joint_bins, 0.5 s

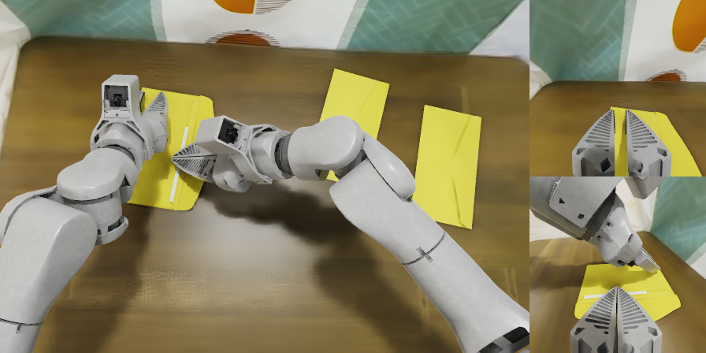R joints -32 -8 -38 -73 -2 -41 48, 483 143 19, 28 69 -67, 93 -38 0, 0. L joints 32 35 40 -84 -66 47 27, 606 183 22, 72 -12 -69, -16 -99 0, 25. Base. Camera 222 64 762, 27 -8 -96, -15 -99 4

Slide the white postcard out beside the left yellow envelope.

123 122 129 120 128 129 130 0 128 128 128 129 128 128 127 56 128 128 128
